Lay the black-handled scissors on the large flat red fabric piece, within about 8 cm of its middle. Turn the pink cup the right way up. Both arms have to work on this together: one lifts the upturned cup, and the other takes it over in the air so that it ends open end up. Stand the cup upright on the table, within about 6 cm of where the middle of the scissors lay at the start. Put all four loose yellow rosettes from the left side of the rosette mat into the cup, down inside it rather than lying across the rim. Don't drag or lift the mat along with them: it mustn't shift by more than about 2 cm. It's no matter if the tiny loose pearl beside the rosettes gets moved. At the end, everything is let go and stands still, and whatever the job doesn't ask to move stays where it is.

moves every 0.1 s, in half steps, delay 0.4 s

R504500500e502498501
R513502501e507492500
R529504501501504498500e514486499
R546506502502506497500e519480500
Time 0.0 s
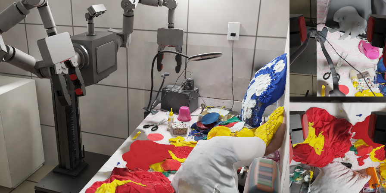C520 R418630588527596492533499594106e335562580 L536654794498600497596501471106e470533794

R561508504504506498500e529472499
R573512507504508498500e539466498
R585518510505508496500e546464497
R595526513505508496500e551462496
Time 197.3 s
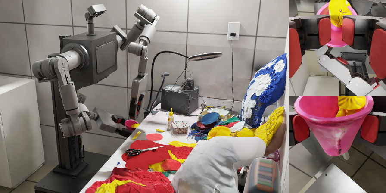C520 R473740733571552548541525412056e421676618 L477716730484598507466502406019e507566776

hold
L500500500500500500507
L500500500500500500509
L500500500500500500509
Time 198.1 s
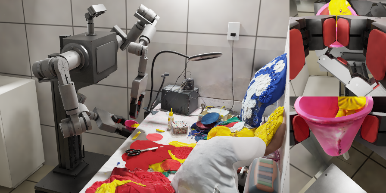C520 R473740733571552548541525412056e421676618 L477716730484598507466502406006e507566776

hold
hold
hold
L500500500500500500507
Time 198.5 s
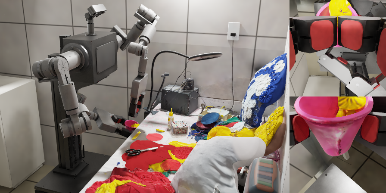C520 R473740733571552548541525412056e421676618 L477716730484598507466502406001e507566776

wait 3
L511500486498500499500e501504498
L542500450492500498500e504516493
L584502415487500494500e509528489
L618502401486500492500e512538484
L634502410488500488500e511542481
L621502435491500488500e508536486
L580500464495500492500e505522491
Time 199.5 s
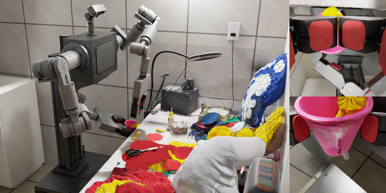C520 R473740733571552548541525412056e421676618 L483716723485599503466498406001e507568775

L531500488e502510497
L504502498
hold
hold
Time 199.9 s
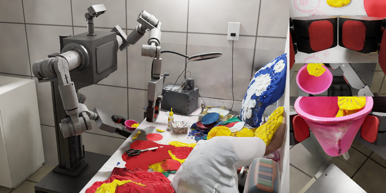C520 R473740733571552548541525412056e421676618 L508716706493600495466493406001e509574773

hold
hold
L507508497
L513514494
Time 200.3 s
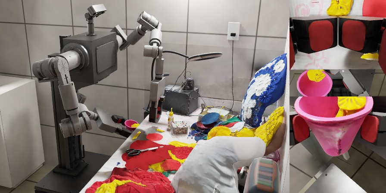C520 R473740733571552548541525412056e421676618 L511716705494600495466493406001e510576772

L514518492
L511516493
L509514494
L509514494
L508512495
L507510497
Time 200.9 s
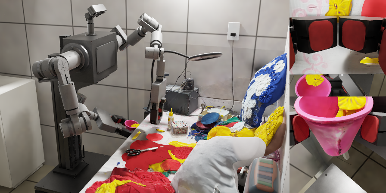C520 R473740733571552548541525412056e421676618 L512718704493600495466493406001e510579771

L505510496
L504510498e510520503
L504510498e510520503
L504508498
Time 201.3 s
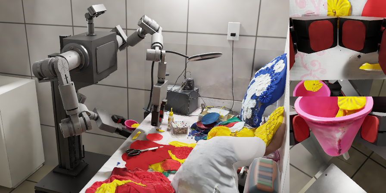C520 R473740733571552548541525412056e421676618 L514721702493600495466493406001e510582770

L503506499
L501506498
L501506498
L500506500
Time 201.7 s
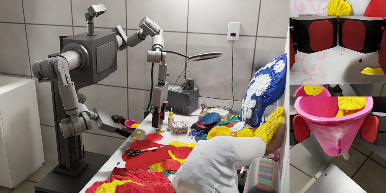C520 R473740733571552548541525412056e421676618 L515723702493600495466493406001e511585769

L500506500
L500506500
L501506498
L501504498
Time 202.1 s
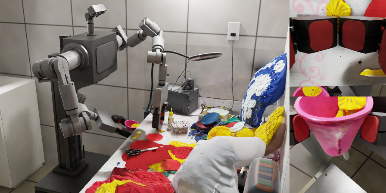C520 R473740733571552548541525412056e421676618 L515724702493600495466493406001e512586769

L500504500
L500504500
L500504500e507510504
L500506500e509512505
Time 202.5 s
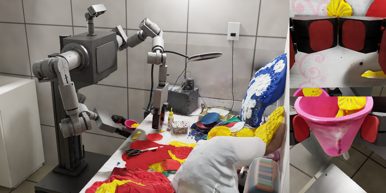C520 R473740733571552548541525412056e421676618 L515725702493600495466493406001e512587769

L500506500
L500504500
L500504500
L500506500
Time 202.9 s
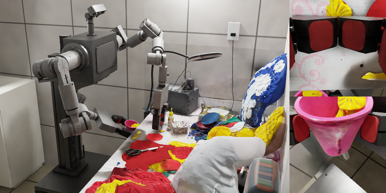C520 R473740733571552548541525412056e421676618 L515727702494600495465493406001e512588769

hold
hold
hold
hold
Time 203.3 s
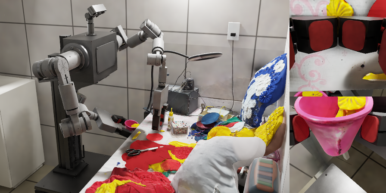C520 R473740733571552548541525412056e421676618 L515727702493600495465493406001e513589769

hold
L500502500
hold
hold
hold
hold
L500502500
L500504500
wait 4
L494500510
L486500520503500502500
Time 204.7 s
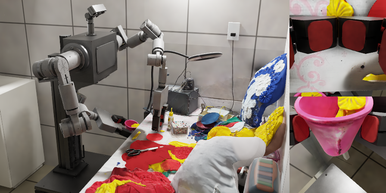C520 R473740733571552548541525412056e421676618 L515728702493600495466493406001e513590769

L484500518
L480500521505500503500
L480500521
L479500523504500505500
L480500521
L480500521503500502500
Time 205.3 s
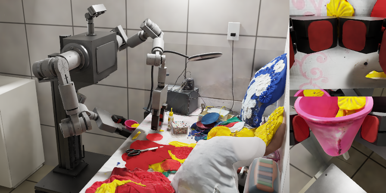C520 R473740733571552548541525412056e421676618 L514728704493600496466494406001e513588770

L480500521505500503500
L480500521
L479500520503500502500
L477500519503500502500
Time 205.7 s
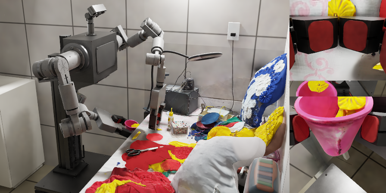C520 R473740733571552548541525412056e421676618 L509728709490600499466495406001e513587771

L477500519504500505500
L477500519
L477500519503500502500
L478500517503500502500
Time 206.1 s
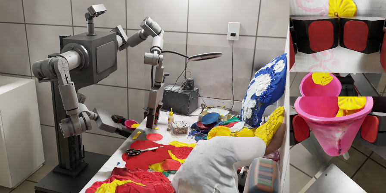C520 R473740733571552548541525412056e421676618 L506728712489599501466497406000e513586772

L478500517505500503500
L477500519
L478500517503500502500
L481500516
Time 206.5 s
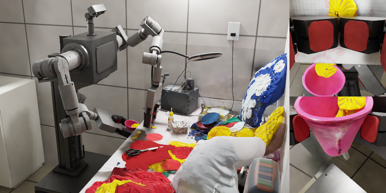C520 R473740733571552548541525412056e421676618 L501728716487599503466499406000e513585772

L488500512501502503500
L491488506
L492478505
L492472505
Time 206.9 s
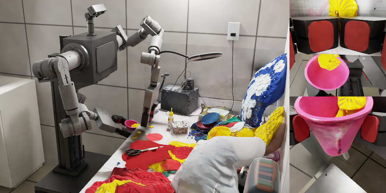C520 R473740733571552548541525412056e421676618 L497728719485599506466500406000e513584772

L493472503
L496484502
L496482502e489478496
L493476503e486472496
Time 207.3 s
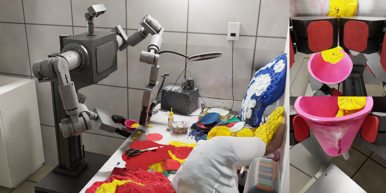C520 R473740733571552548541525412056e421676618 L495725721484599507465501406000e513582773

L492472502
L495484504
L499494502
hold
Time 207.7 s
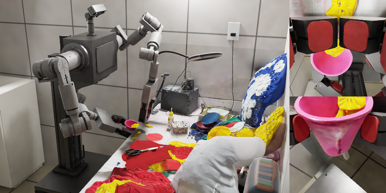C520 R473740733571552548541525412056e421676618 L494721722484599507466501406000e512578774

hold
hold
L490502505
L480502509502500501500
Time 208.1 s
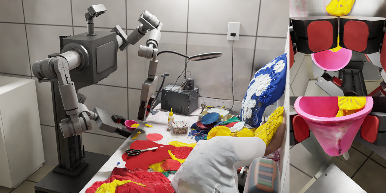C520 R473740733571552548541525412056e421676618 L492718722484599507465501406000e511575775

L479502511
L481502507
L484502507502500501500
L484500507
L484500507e490486497
L488500504e490486497
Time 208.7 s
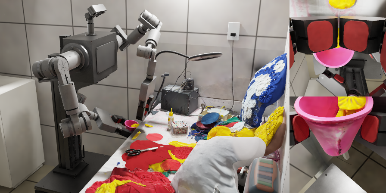C520 R473740733571552548541525412056e421676618 L489718725484598508465502406000e511574775

L491500504499500502500
L491502504
L491502504
L492500505
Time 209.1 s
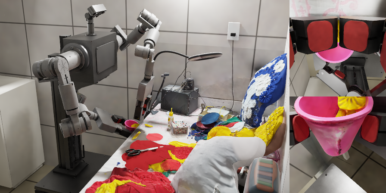C520 R473740733571552548541525412056e421676618 L486718726483598508465502406000e510573774

L493500503
L495500501502498501500
L493500503
L493500503e491490495
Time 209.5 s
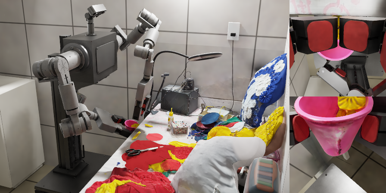C520 R473740733571552548541525412056e421676618 L484719727483598508465502406000e509572774

L495500501e490490497
L496500500
L496500502
L496500502
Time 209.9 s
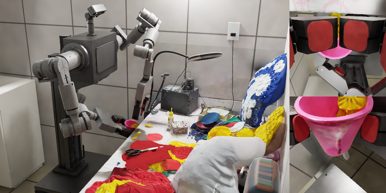C520 R473740733571552548541525412056e421676618 L483719727482598509466502406000e509572774

L496500502
L495502501
L496500502
L497500501
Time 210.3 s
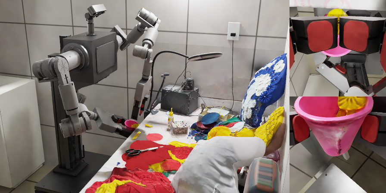C520 R473740733571552548541525412056e421676618 L482719728482598509466502406000e508570774

L497500501
L495500501499500502500
L496500502
hold
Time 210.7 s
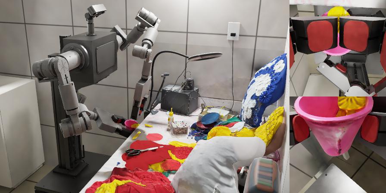C520 R473740733571552548541525412056e421676618 L481719729482598509466502406000e508570774

hold
L501500498500502500514
L501500498500502500512
L500500500500500500509
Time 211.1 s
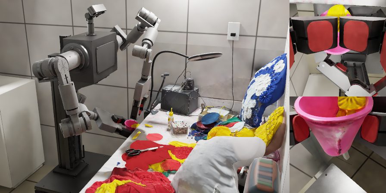C520 R473740733571552548541525412056e421676618 L480719729481598509466502406000e508570774

L500500500500500500507
L500500500500500500508
L500500500500500500510
L500500500500500500508
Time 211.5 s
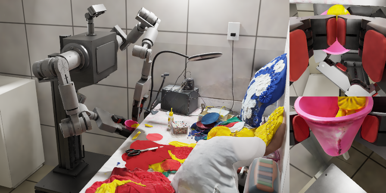C520 R473740733571552548541525412056e421676618 L480719729481598509466502406004e508570774

hold
hold
hold
hold
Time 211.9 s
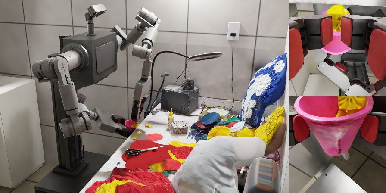C520 R473740733571552548541525412056e421676618 L480719729481598509466502406019e508570774

hold
hold
hold
L500500500500500500507
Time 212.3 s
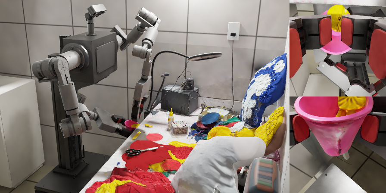C520 R473740733571552548541525412056e421676618 L480719729481598509466502406014e508570774

L500500500500500500509
L500500500500500500509
L500500500500500500509
L500500500500500500495
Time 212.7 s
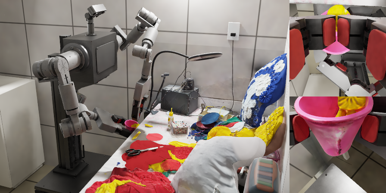C520 R473740733571552548541525412056e421676618 L480719729481598509466502406005e508570774

L500500500500500500494
L500500500500500500496
hold
hold
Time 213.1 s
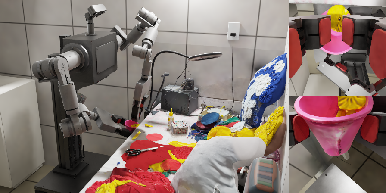C520 R473740733571552548541525412056e421676618 L480719729481598509466502406011e508570774

L500500500502500501507
hold
L500500500500500500507
L500500500
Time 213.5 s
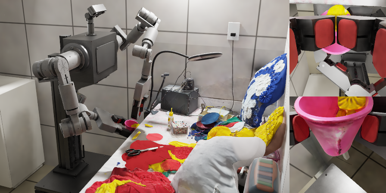C520 R473740733571552548541525412056e421676618 L480719729481598509466502406002e508570774

hold
hold
hold
hold
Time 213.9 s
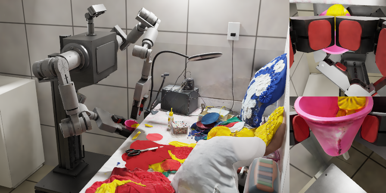C520 R473740733571552548541525412056e421676618 L480719729481598509466502406002e508570774

L497512501
L499524502
L500526500
L499522502
L497520501
L500512500
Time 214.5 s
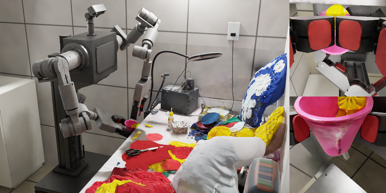C520 R473740733571552548541525412056e421676618 L480721728481598509466502406002e508571773

L500510500
L500514500
L500516500
L500514500
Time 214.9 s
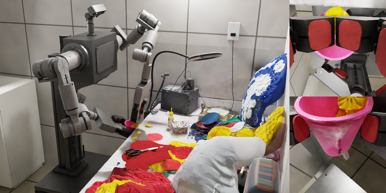C520 R473740733571552548541525412056e421676618 L480725729481598509466502406002e509573772

L498510499e510516503
L498510499e511518504
L500510500
L500508500
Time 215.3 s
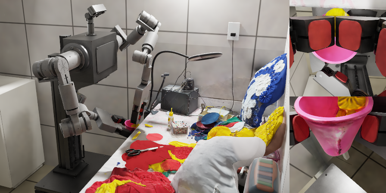C520 R473740733571552548541525412056e421676618 L480727729481598509466502406002e509575771

L500506500
L500506500
L500506500
L500506500
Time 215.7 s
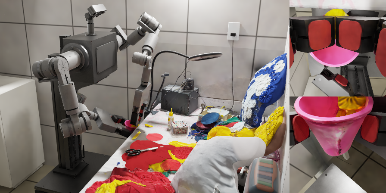C520 R473740733571552548541525412056e421676618 L479730729481598509465502406002e510578771

L500506500e510514503
L500506500e510514506
L500504500
hold
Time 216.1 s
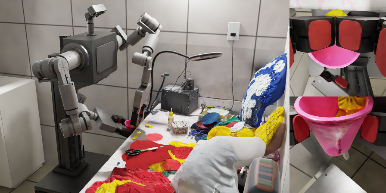C520 R473740733571552548541525412056e421676618 L480731729481598509465502406002e511579771

L500504500
L500506500
L500506500
L500504500
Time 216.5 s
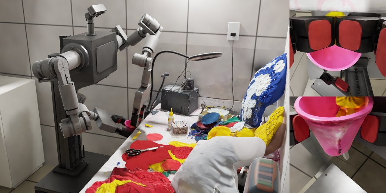C520 R473740733571552548541525412056e421676618 L480732729481598509465502406002e511581772

L500504500
L500504500
L500504500e507512504
Le507512504
hold
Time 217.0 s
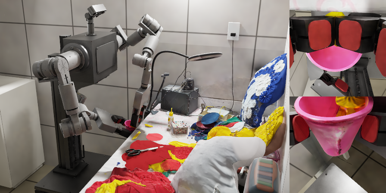C520 R472740733571552548541525412056e421676618 L479733729481598509466502406002e512581772

hold
hold
L493498503
L487496506
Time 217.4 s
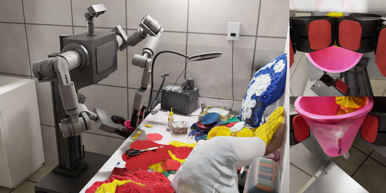C520 R472741733571552547540525412056e421676618 L479733729481598509465502406002e512583772

L484496507
L485494505
L487494506
L487496506
L485496505
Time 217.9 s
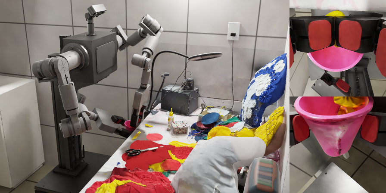C520 R472741733571552547541525412056e421676618 L479733730481598509466502406002e512582772

L485494505
L487494506
L487496506
L495486501
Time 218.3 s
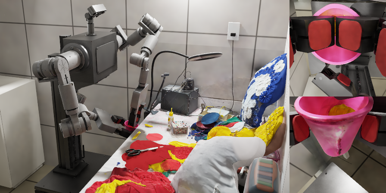C520 R472741733571552547541525412056e421676618 L475732731481598509466502406002e512580772

L501476498
L504472498
L503470499
L503478499
